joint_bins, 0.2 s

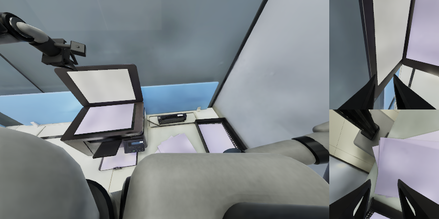R joints -55 64 -118 -135 -28 36 -35, 149 -104 127, -12 16 -98, 82 57 -1, 49. L joints -84 87 -65 -90 7 2 -58, 503 479 523, 53 8 -84, -83 -12 -54, 32. Torso joints 709. Base. Camera 62 62 692, 69 0 -72, 0 -100 0

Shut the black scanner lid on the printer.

128 128 128 128 128 128 128 141 136 116 135 141 125 128 138 91 128 128 128 128
